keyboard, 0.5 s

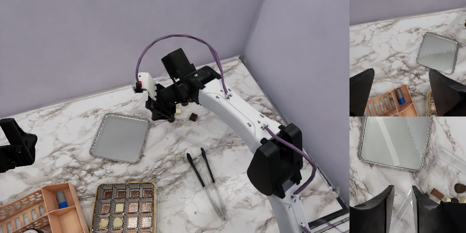R -68 613 394, -75 66 3, 1 -4 100, 26. L -350 429 208, -13 42 90, 99 -1 15, 87. Camera 765, 0 85 53, 100 0 0

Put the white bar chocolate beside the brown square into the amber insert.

R> d43 f9 w38 i1 j2 x1
